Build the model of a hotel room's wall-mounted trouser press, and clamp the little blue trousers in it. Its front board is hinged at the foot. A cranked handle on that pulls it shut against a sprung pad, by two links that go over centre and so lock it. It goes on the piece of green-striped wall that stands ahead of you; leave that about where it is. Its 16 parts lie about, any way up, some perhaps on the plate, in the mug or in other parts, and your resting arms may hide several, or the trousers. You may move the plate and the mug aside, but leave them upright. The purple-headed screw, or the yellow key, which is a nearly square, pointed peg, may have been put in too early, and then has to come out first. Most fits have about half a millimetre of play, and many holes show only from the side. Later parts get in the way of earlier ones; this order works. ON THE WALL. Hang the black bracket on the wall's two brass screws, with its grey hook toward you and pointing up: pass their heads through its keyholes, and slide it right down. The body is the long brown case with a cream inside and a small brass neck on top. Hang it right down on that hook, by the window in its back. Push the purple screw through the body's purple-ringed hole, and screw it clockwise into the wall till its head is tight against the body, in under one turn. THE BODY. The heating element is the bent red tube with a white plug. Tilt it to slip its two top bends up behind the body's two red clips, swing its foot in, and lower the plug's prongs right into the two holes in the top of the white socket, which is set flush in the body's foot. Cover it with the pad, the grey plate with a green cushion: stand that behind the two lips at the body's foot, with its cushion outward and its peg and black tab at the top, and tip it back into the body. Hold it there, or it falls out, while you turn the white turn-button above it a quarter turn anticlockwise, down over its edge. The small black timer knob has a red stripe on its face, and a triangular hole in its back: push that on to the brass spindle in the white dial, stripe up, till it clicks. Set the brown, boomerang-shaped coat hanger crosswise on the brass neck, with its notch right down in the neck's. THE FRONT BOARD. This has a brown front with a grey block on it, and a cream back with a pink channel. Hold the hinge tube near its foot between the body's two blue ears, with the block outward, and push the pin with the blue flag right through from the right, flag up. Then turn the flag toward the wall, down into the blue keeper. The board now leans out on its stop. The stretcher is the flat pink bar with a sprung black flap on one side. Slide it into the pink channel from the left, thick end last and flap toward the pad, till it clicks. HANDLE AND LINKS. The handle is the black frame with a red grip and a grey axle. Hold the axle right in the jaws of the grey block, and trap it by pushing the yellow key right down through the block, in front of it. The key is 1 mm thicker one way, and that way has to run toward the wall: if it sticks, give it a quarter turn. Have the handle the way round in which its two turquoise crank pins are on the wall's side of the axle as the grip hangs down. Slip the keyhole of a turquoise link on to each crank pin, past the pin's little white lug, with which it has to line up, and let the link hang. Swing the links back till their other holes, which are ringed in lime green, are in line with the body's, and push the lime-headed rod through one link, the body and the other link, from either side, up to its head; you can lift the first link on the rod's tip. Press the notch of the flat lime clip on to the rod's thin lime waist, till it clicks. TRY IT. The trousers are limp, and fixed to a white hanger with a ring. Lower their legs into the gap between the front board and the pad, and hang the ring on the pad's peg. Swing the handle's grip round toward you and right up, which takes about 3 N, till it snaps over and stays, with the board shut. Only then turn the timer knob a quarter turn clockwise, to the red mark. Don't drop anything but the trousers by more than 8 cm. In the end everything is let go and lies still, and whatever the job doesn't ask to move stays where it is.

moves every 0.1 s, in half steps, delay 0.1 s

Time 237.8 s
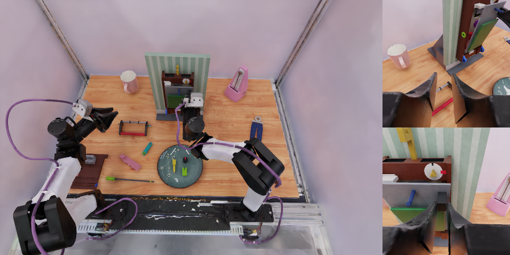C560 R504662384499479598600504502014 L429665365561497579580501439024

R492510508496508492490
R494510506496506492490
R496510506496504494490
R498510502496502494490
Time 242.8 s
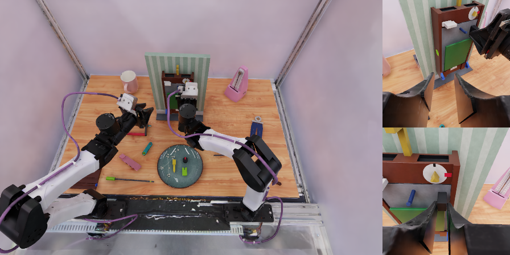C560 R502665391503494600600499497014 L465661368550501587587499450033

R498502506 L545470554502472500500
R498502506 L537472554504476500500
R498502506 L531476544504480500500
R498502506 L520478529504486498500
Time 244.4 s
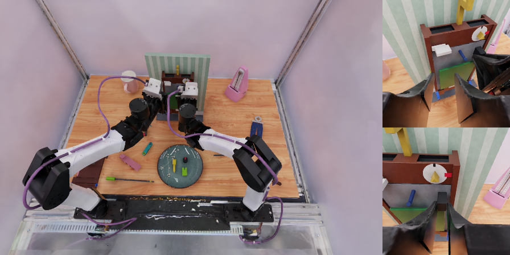C560 R502665391503494600600499497014 L479660383535505593594500465033

R498502506 L504476506506498496500
R498502506 L504478506506498496500
R498502506 L504478506506498498500
R498502506 L502486504
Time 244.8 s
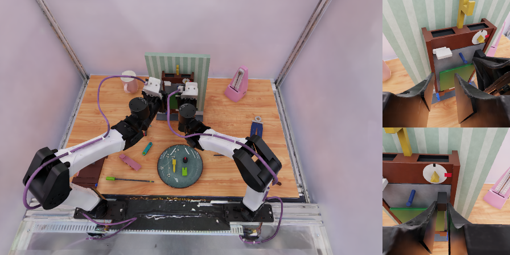C560 R502665391503494600600499497014 L479658384534504594594500466033

R498502506 L500494502
R498502506
R498502506
R498502506
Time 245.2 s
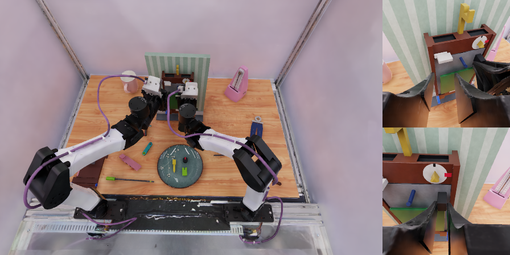C560 R502665391503494600600499497014 L479656384534502594594500466033

R498502506
R498502506 L506502508
R498502506 L509500518500502500500
R498502506 L509500516
R498502506 L507498518
R498502506 L507494514
R498502506 L507490518
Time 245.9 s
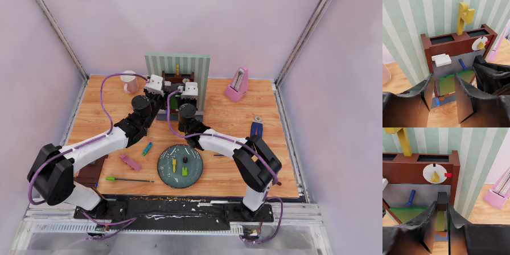C560 R502665391503494600600499497014 L480657386534502594594500466033

R498502506 L507492518502502500500
R498502506 L505496520
R498502506 L503498520
R498502506 L503496516
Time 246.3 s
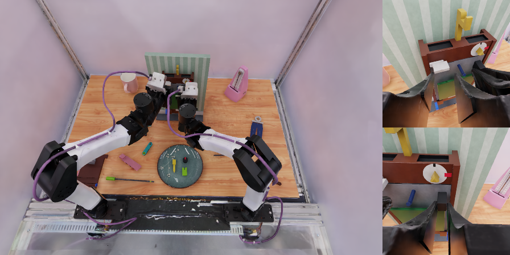C560 R502665391503494600600499497014 L482656389533502594594500467033

R498502506 L501494510
R498502506 L500494506
R498502506 L500494504
R498502506 L500492504
R498502506 L500492504
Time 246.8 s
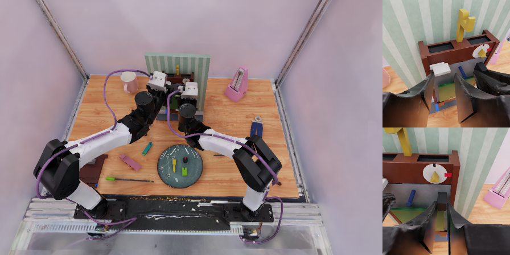C560 R502665391503494600600499497014 L482657390533502594594501467033

R498502506 L500494504
R498502506
R498502506
R498502506
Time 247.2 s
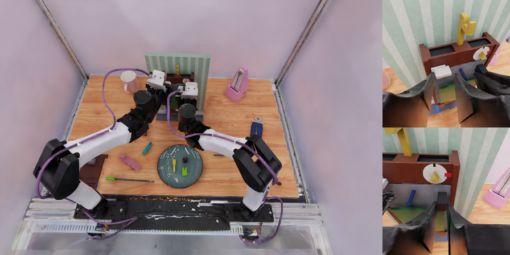C560 R502665391503494600600499497014 L482656391534501594594501466033

R498502506
R498502506 L502500498500502500467
R498502506 L502500498500502500467
R498502506 L506500496500504500474
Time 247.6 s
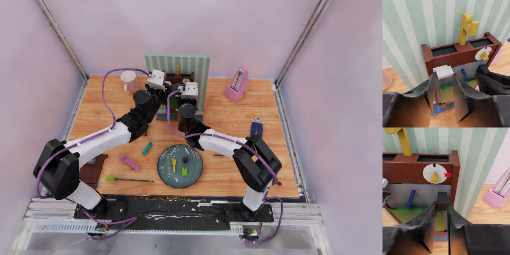C560 R502665391503494600600499497014 L481656391533501594594501467027

R498502506 L506500496500504500474
R498502506 L506500496500504500474
R498502506 L506500496
R498502506 L506500496
R498502506 L506500496
R498502506 L506500498
R498502506 L504500498
R498502506 L504500498
R498502506 L504500498
R498502506 L504500498
R498502506 L504500498491504474490
R498502506 L504500498481504447490
R498502506 L506500496474504423490
R498502506 L506500496469504408490
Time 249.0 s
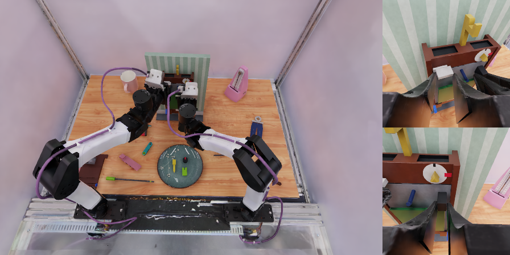C560 R502665391503494600600499497014 L481656391533502594594491467027

R498502506 L506500496466504402490
R498502506 L506500496464504398490
R498502506 L506500496464504396490
R498502506 L506498496464502396490
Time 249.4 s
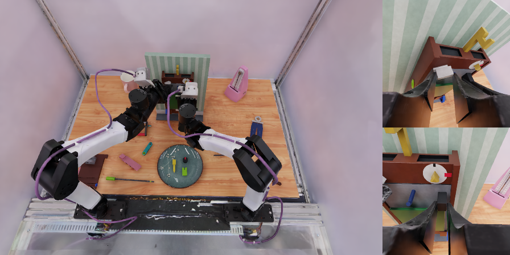C560 R502665391503494600600499497014 L481656391535502594581449471027

R498502506 L504498496464502396490
R498502506 L502498496464500396490
R498502506 L500498498464500396490
R498502506 L500498498462498396490
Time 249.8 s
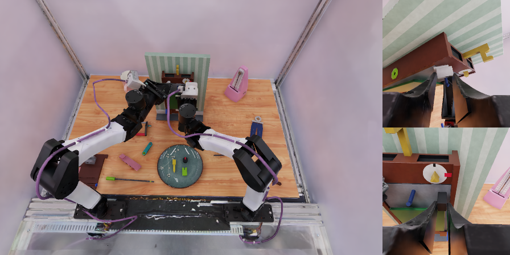C560 R502665391503494600600499497014 L481655391537502593549415483026

R498502506 L498498500462498396490
R498502506 L498498500462498396490
R498502506 L496498500473498421490
R498502506 L496498500483498449490
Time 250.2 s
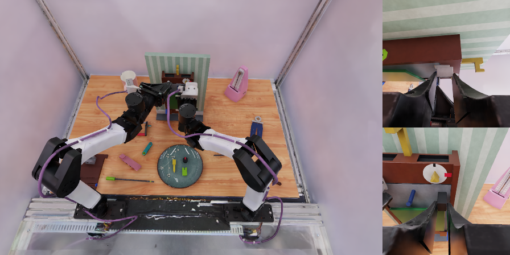C560 R502665391503494600600499497014 L481655391537502593508400499025

R498502506 L496498500492498470490
R498502506 L500500500500500500490
R498502506 L500500500500500500490
R498502506
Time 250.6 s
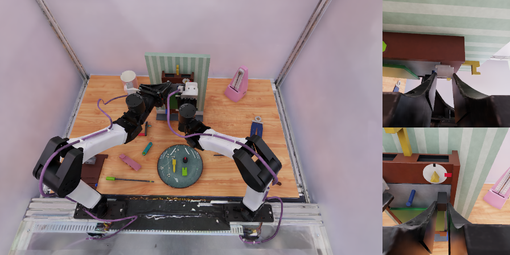C560 R502665391503494600600499497014 L481655391537502593497400503025

R498502506
R498502506
R498502506
R498502506
R498502506
R498502506
R498502506
R498502506
R498502506 L500500500500500500514
R498502506 L500500500500500500512
R498502506 L500500500500500500511
R498502506 L494500504
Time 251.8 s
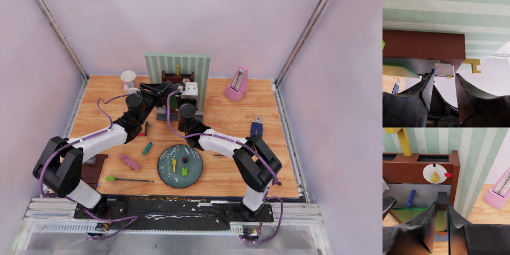C560 R502665391503494600600499497014 L482655391540502592497400503036

R498502506 L490500507500494500500
R498502506 L490500507500492500500
R498502506 L492500504500494500500
R498502506 L492500504
R498502506 L494500504
